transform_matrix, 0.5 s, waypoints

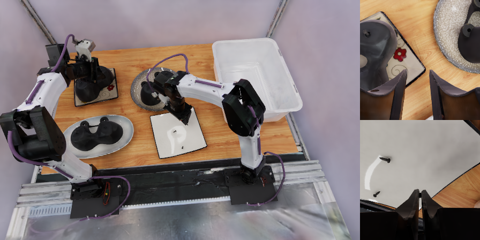R 243 -64 67, 5 -2 -100, 69 -72 5, 6. L 440 280 177, 68 -43 -59, -46 -88 11, 29. Camera -166 -18 847, 47 -3 -88, -8 -100 -1
right matrix: 0.718 0.694 0.055 0.243 0.696 -0.718 -0.016 -0.064 0.028 0.050 -0.998 0.067; gripper: 0.006
left matrix: 0.565 -0.460 0.685 0.440 -0.199 -0.882 -0.428 0.280 0.801 0.106 -0.590 0.177; gripper: 0.029

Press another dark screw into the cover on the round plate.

right matrix: 0.584 0.731 0.354 0.296 0.685 -0.677 0.269 -0.017 0.436 0.085 -0.896 0.121; gripper: 0.000
left matrix: 0.571 -0.492 0.658 0.400 -0.313 -0.871 -0.380 0.266 0.759 0.011 -0.651 0.186; gripper: 0.030
